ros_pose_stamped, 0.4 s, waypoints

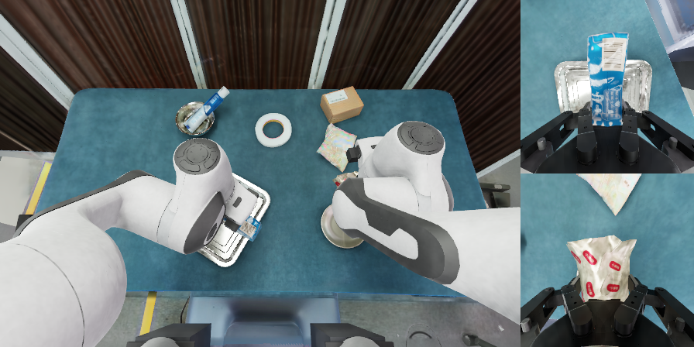R 399 -255 118, 0 -1 -100, 13 -99 0, 72. L 367 88 120, 0 0 -100, -85 53 0, 40. Camera 179 -8 831, 38 0 -92, 0 -100 -1
right_pose: {position: {x: 0.3990, y: -0.2554, z: 0.1184}, orientation: {x: 0.998, y: 0.067, z: 0.000, w: 0.003}}
right_gripper: {position: 0.0719}
left_pose: {position: {x: 0.3668, y: 0.0884, z: 0.1199}, orientation: {x: 0.485, y: -0.875, z: -0.001, w: 0.002}}
left_gripper: {position: 0.0396}

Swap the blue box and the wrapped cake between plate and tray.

right_pose: {position: {x: 0.3940, y: -0.0988, z: 0.1182}, orientation: {x: 1.000, y: -0.023, z: -0.010, w: 0.012}}
right_gripper: {position: 0.0720}
left_pose: {position: {x: 0.3651, y: 0.2368, z: 0.1248}, orientation: {x: 0.485, y: -0.874, z: -0.001, w: 0.003}}
left_gripper: {position: 0.0392}
